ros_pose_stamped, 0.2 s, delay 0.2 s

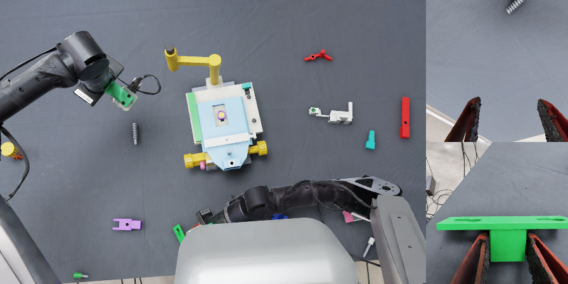R 180 99 14, -30 76 -58, 93 36 -1, 27. L 543 267 229, 18 13 -98, -74 67 -5, 51. Camera 169 47 1035, 26 -3 -97, -10 -99 0
right_pose: {position: {x: 0.1801, y: 0.0989, z: 0.0137}, orientation: {x: -0.504, y: -0.731, z: -0.259, w: 0.381}}
right_gripper: {position: 0.0275}
left_pose: {position: {x: 0.5434, y: 0.2674, z: 0.2286}, orientation: {x: -0.407, y: 0.907, z: 0.022, w: 0.109}}
left_gripper: {position: 0.0507}

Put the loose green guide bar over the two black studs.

right_pose: {position: {x: 0.1819, y: 0.0981, z: 0.0363}, orientation: {x: -0.506, y: -0.730, z: -0.259, w: 0.380}}
right_gripper: {position: 0.0000}
left_pose: {position: {x: 0.5431, y: 0.2674, z: 0.2285}, orientation: {x: -0.407, y: 0.907, z: 0.022, w: 0.109}}
left_gripper: {position: 0.0498}
